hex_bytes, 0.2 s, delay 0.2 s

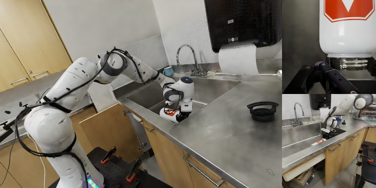R 128 567 865, -18 93 33, 85 -3 53, 64. Camera 400, -10 31 95, 95 32 0

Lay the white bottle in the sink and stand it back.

8447EE66D8037957F0BD9
